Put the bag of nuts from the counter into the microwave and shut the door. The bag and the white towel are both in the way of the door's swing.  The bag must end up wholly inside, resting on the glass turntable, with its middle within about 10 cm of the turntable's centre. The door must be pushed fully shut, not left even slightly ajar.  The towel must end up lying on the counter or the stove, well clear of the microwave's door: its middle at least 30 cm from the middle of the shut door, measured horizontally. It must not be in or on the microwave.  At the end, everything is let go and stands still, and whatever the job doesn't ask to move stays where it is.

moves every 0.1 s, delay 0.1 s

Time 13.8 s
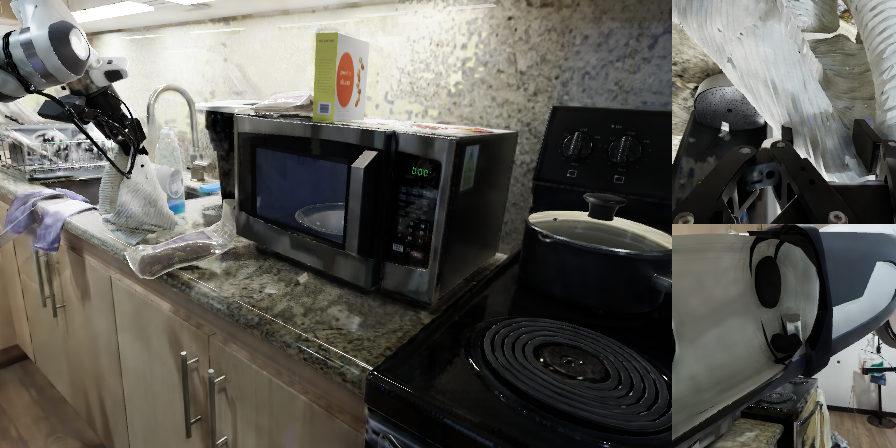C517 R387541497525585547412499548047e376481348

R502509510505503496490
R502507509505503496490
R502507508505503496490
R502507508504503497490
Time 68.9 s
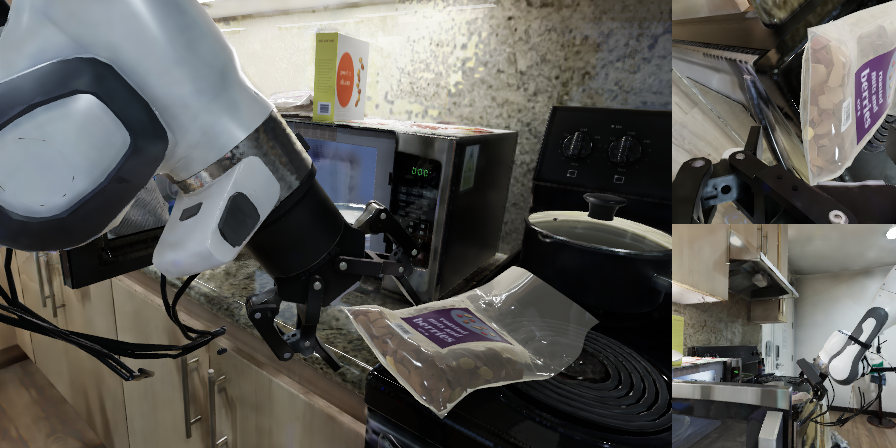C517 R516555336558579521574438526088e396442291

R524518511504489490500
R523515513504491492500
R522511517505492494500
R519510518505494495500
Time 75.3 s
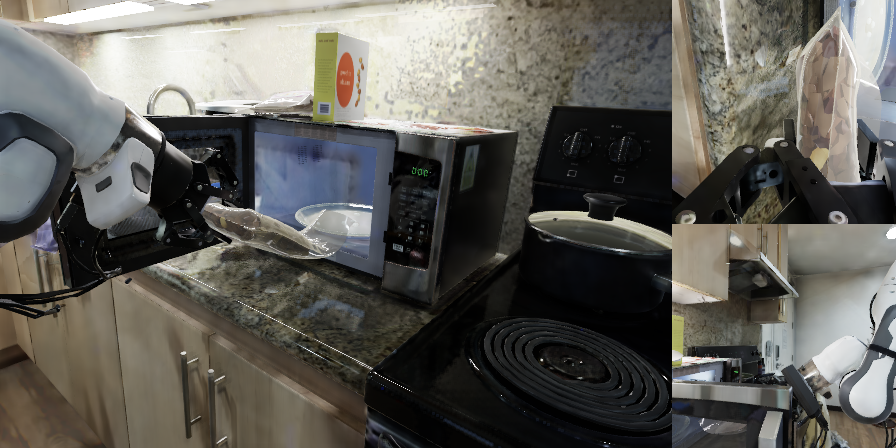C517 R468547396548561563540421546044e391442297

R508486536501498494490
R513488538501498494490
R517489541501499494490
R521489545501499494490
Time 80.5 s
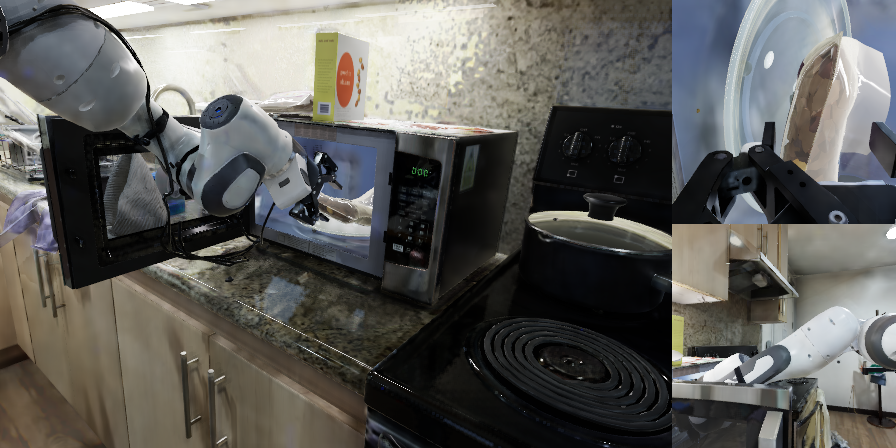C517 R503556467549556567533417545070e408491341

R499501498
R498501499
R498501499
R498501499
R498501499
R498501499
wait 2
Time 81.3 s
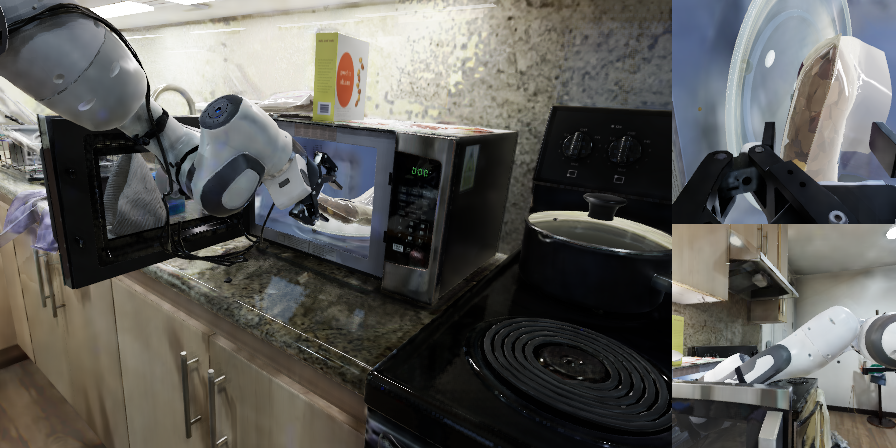C517 R503556466549556567533417545070e408491341

hold
hold
hold
R493491489
R485482478
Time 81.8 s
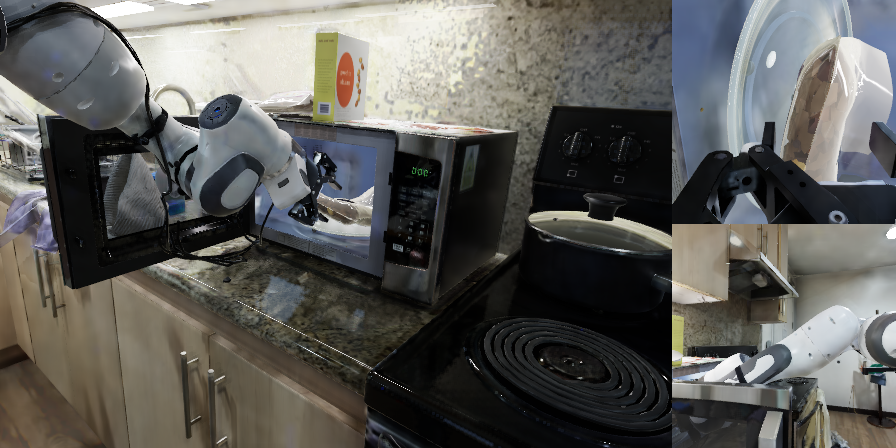C517 R503556466549556567533417545070e408489340

R477476469498498501500
R472474462496497502500
R473477463495497503500
R471481459493496504500
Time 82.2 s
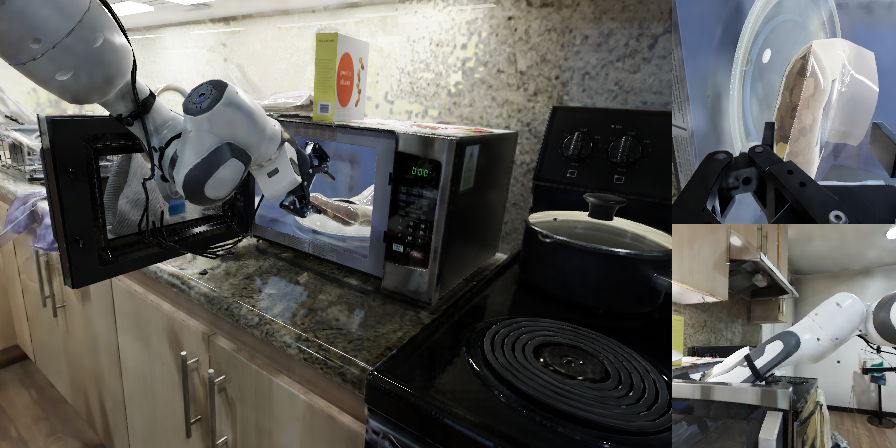C517 R498549460548555568532417545070e407479335

R470486456491494505500
R468489454489493506500
R476494463490494506500
R476491463490495506500
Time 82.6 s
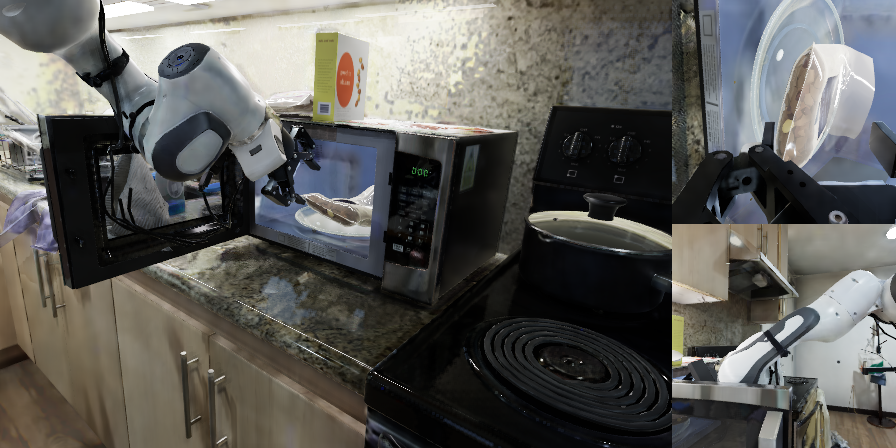C517 R490543450543561567533421551070e404465326

R474489463489495506500
R472487461488494506500
R479489468491496505500
R475480464489498505460
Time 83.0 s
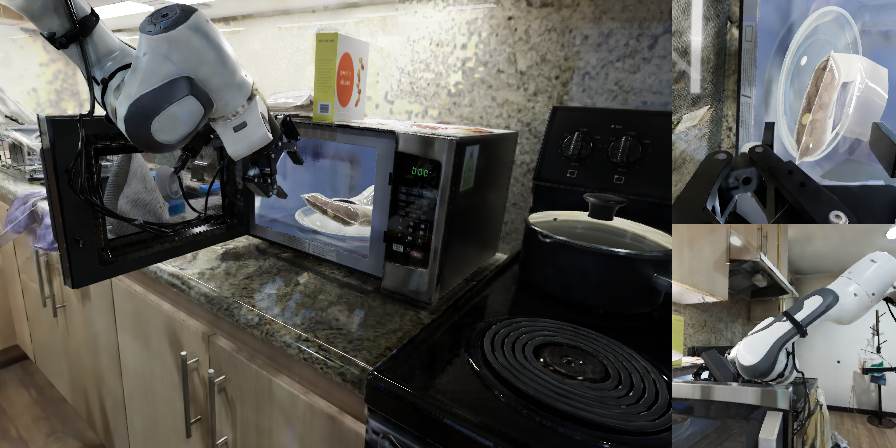C517 R482539442536568564533427559070e399455318

R469473460486500505460
R463461458484504506460
R458451459484509506460
R455445461484513506460
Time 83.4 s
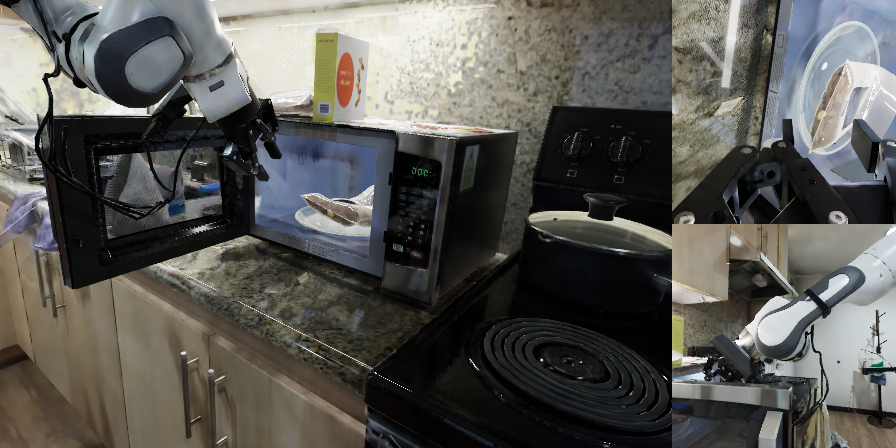C517 R473531433532577555533437570041e390447309

R456444463484515505464
R454449470485516503474
R452454477486516502484
R456466490488514500494
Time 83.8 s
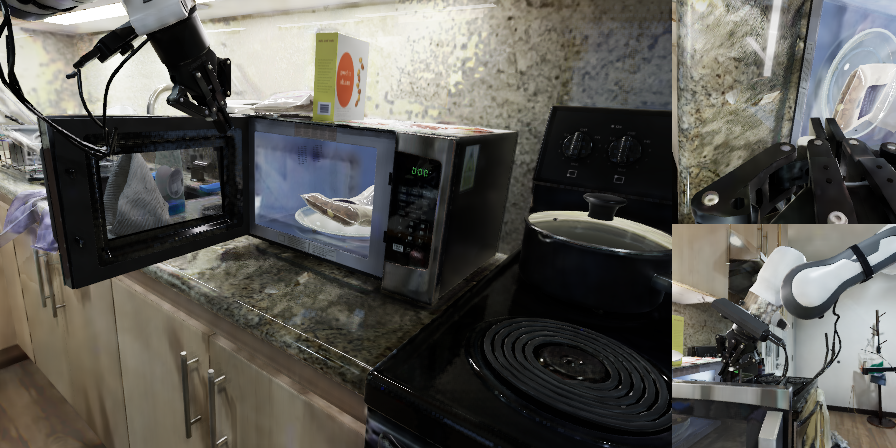C517 R455514423532587539542451576003e380439296

R461475500490512499500
R466483508492511498500
R483489509495510498500
R484491512495509497500
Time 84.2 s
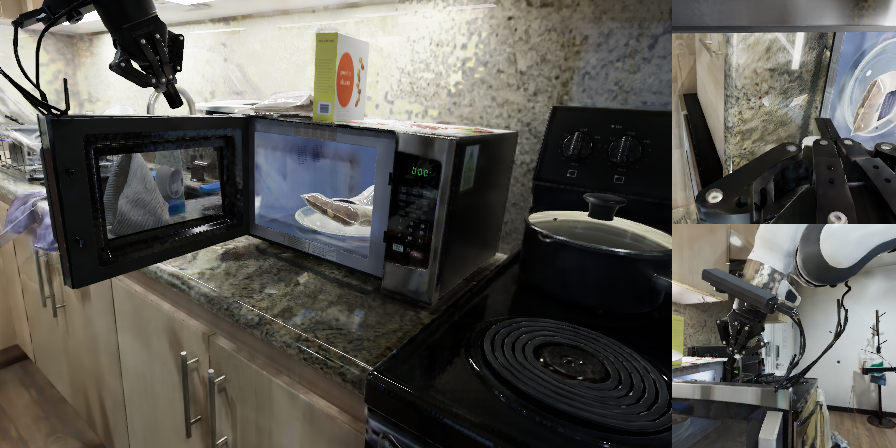C517 R438507421533590527547459578000e375437291

R482492515495509496500
R476492518495509496500
R483493519497508496500
R482494521497508496500
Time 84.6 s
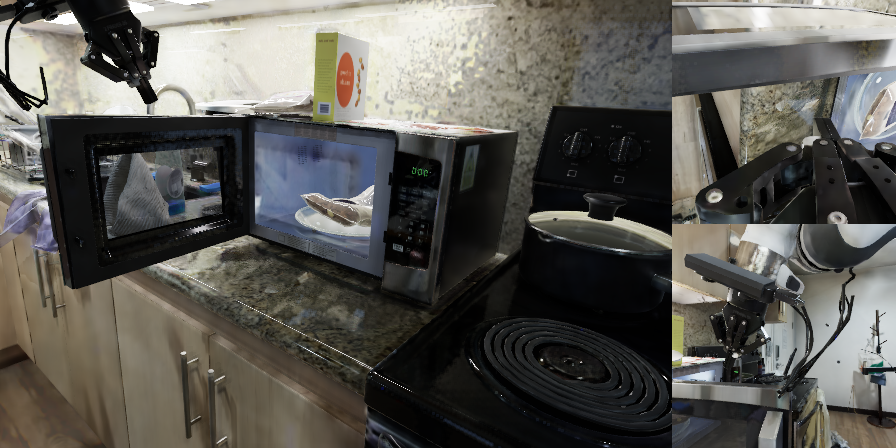C517 R428506422535591522549463579000e373437292

R481494521496508496500
R475493523496509496500
R483493522497508496500
R481496523497508496500
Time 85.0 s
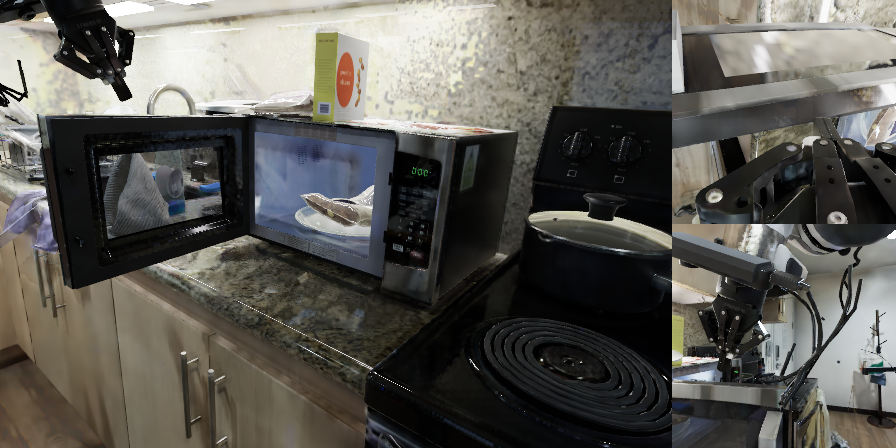C517 R417506425536592517549465580000e372438295

R480500524497508496500
R475502525496509496500
R485501523497508496500
R495513520499508496500
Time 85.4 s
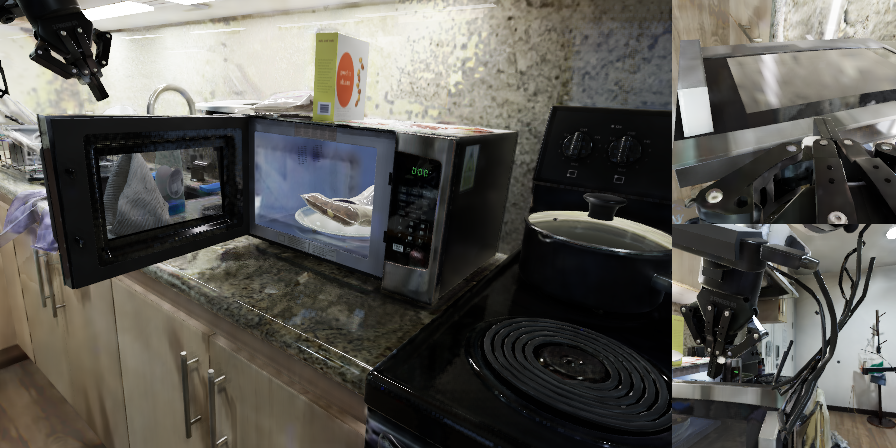C517 R406507428537592513550469581000e371439299

R505526516500508496500
R509538513500507496500
R518541506501506496500
R526541500502505497500
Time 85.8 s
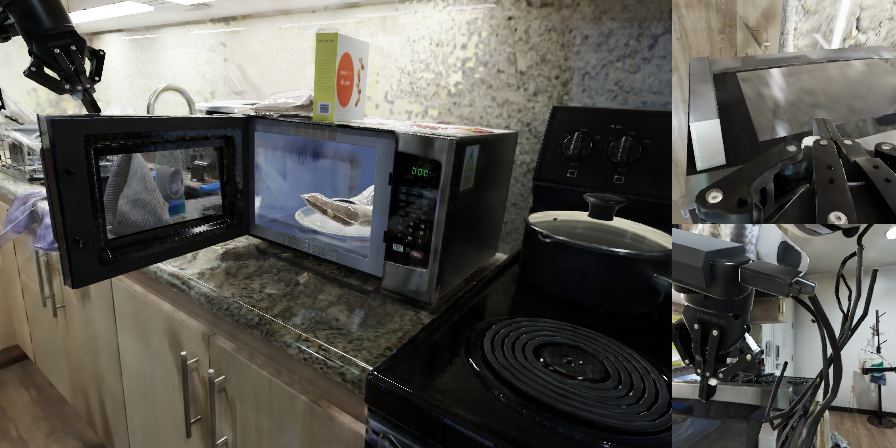C517 R403513429538592509552470580000e371440303

R527528499503505497500
R536514492504504497500
R541503486505504497500
R546496479506502496500
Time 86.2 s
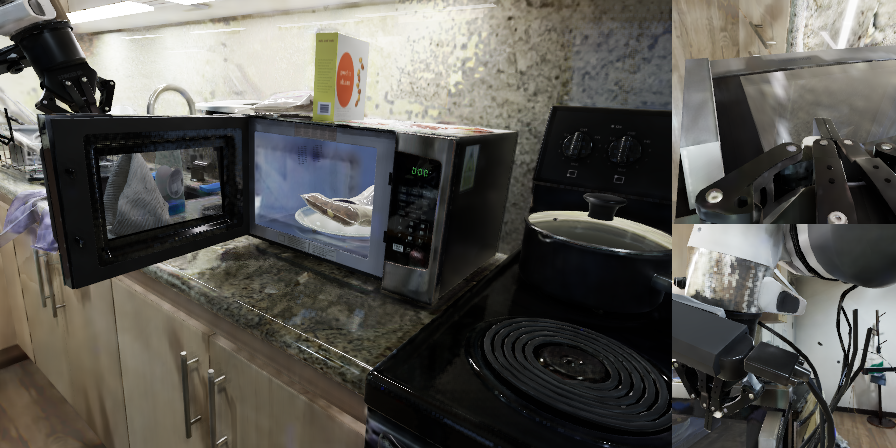C517 R407525427539592508552471580000e372441304

R549493473506500496500
R549493470506498496500
R552493469505497496500
R553494470505497496500
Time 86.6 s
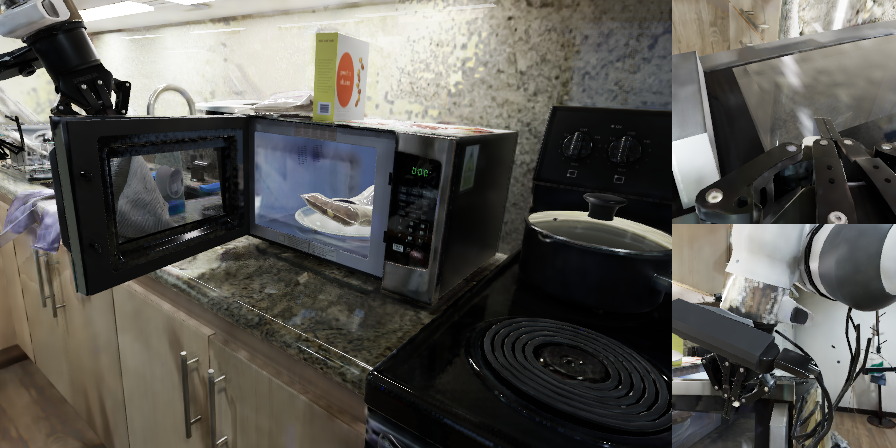C517 R418525420539591513551467580000e373438296

R553494472505496496500
R541495481504497497500
R542495484504497497500
R544495486505497497500
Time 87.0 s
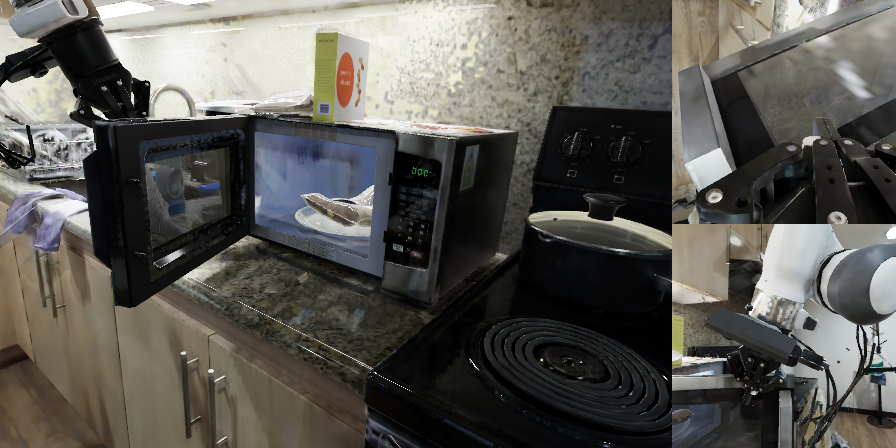C517 R430525412540590518547464581000e373437289

R550495486505497497500
R543495489504498497500
R546495490504498498500
R548494493504498498500
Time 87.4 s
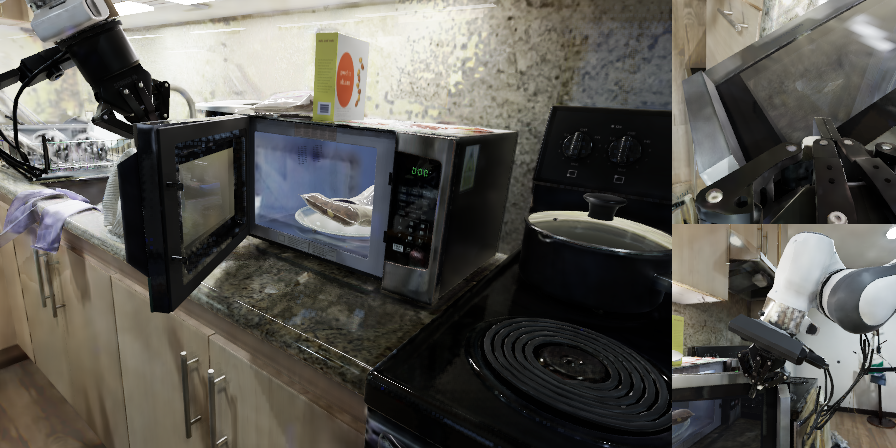C517 R441525407540589523542460581000e374436286

R553494494505497498500
R544495496504499499500
R547496499504498499500
R549497503504498499500
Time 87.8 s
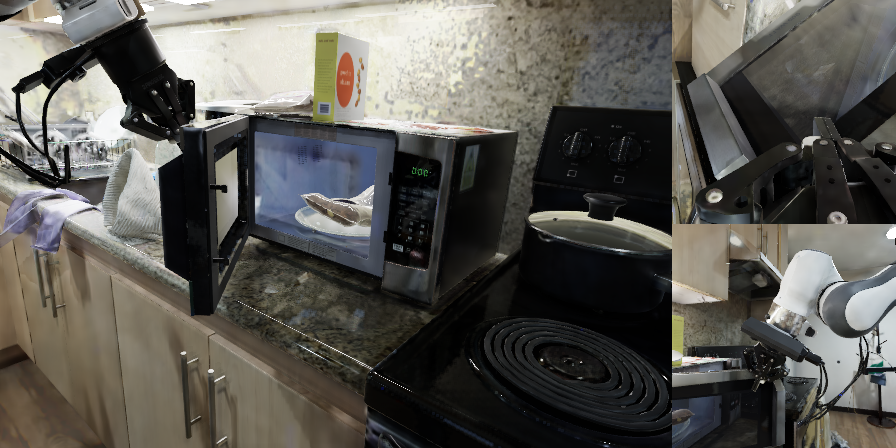C517 R452524404540587527539457581000e375436285

R555498505504497499500
R548499506503499498500
R553498509503499498500
R556497514503498498500
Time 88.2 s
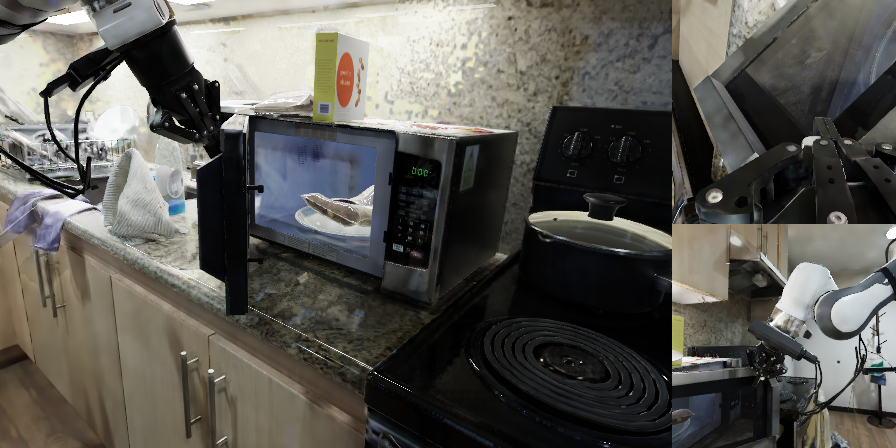C517 R462524402539586532535454581000e377437286

R562496517503497498500
R554496516502499497500
R556497518502499497500
R557498521503498497500
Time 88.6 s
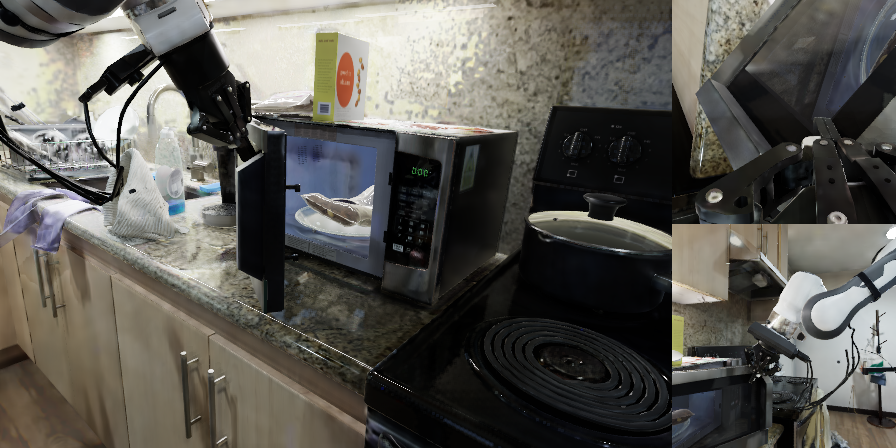C517 R473524403538585536532452581000e381438291

R562497524503497498500
R554498521502499497500
R555498524502499497500
R555498528503498497500
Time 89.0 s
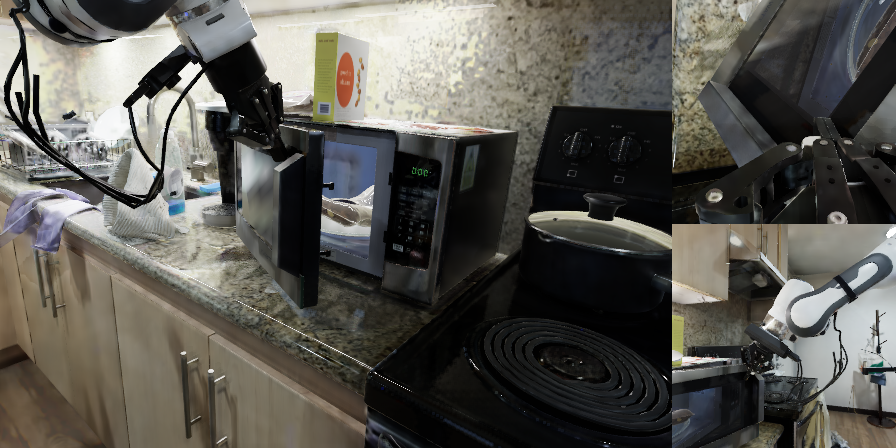C517 R484524406537584539529449581000e385440297

R558498531503498498500
R559498532502499497500
R558499532
R550501531
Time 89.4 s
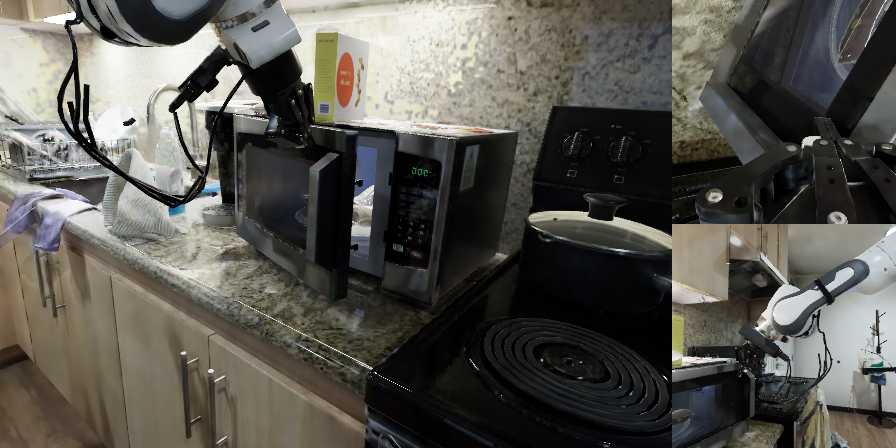C517 R495523411538582543526446580000e391444303

R543502530
R535502527
R528501523
R524501521
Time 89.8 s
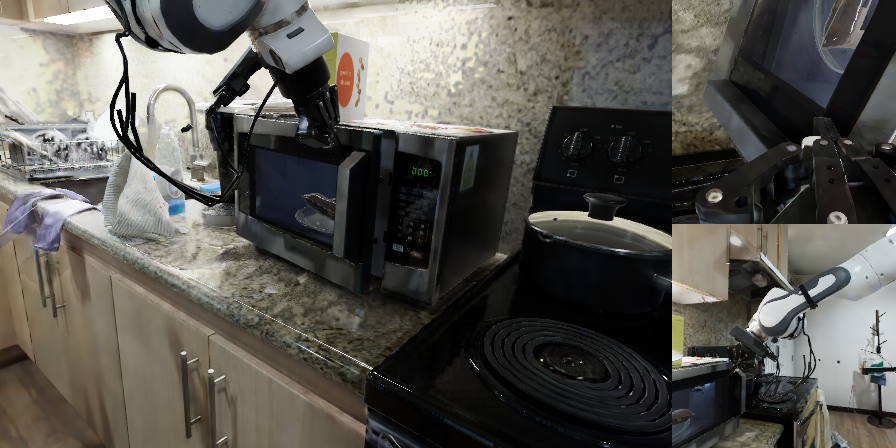C517 R504523417539582543526446580000e396449310

R522501519
R521501518
R520501518
R520502518
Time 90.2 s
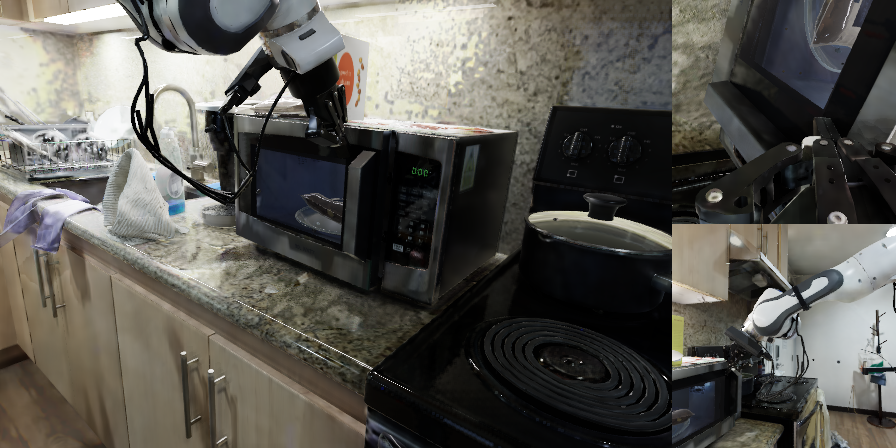C517 R507523420539582543525446580000e398451312

R519502517
R518502516
R519502517
R521502520
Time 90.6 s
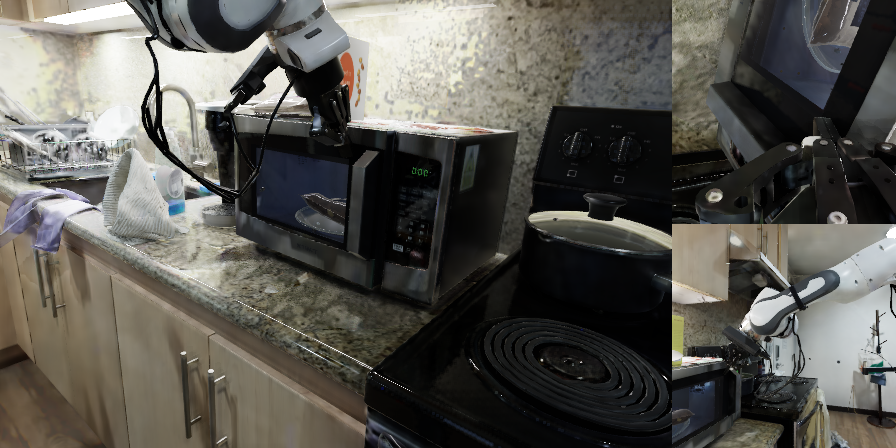C517 R508523421538583542526447581000e400453314

R522502521
R521502520
R521502520
R520502519
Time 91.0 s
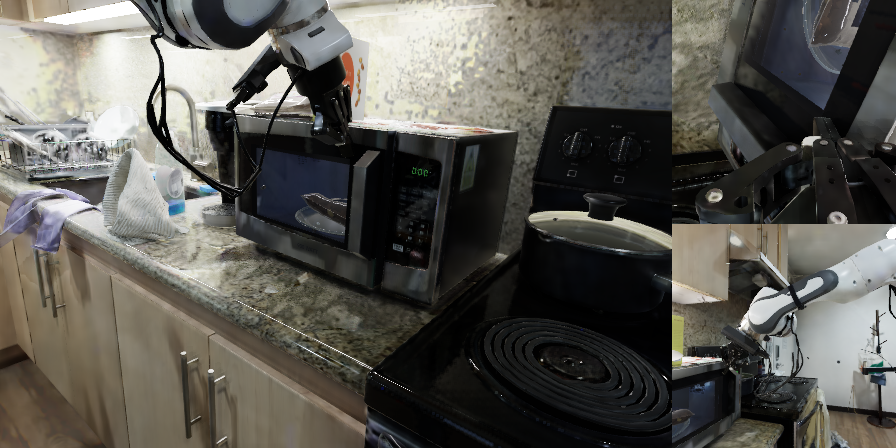C517 R508523422537583541526448581000e400453314

R520502518
R519502518
R518502517
R518502516
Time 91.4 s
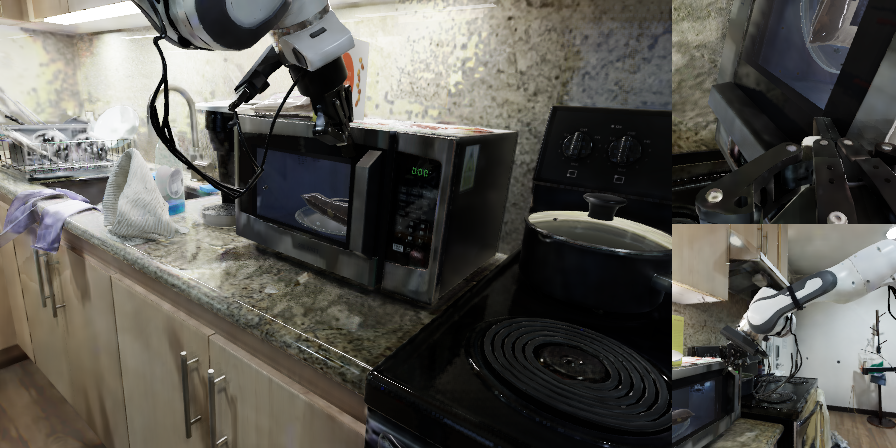C517 R509523422537583541526448581000e401454315

R517502516
R517502515
R516502515
R515502514
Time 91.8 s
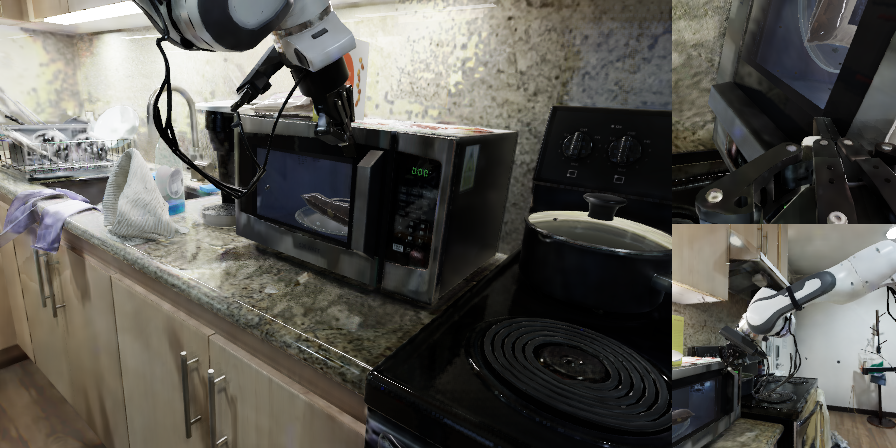C517 R509523423537583542526448581000e401454315

R514502512
R511499508
R500500500500500500500
R500500500
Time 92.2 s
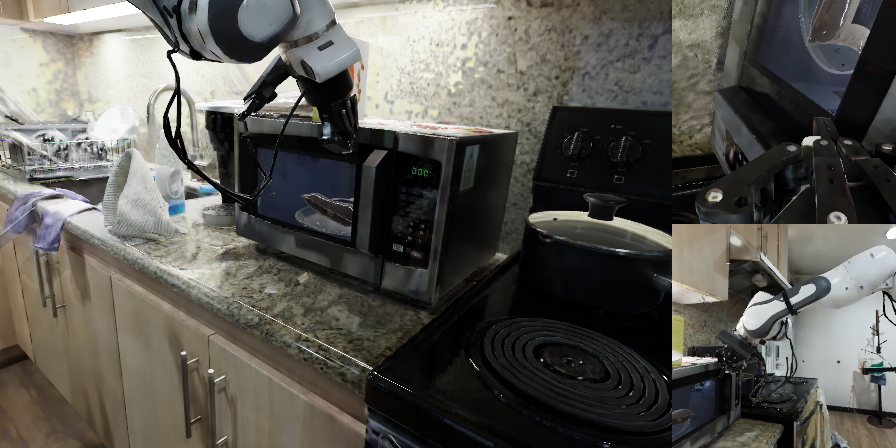C517 R511526425537583541526448581000e403457317

hold
hold
R500497500
R500494500
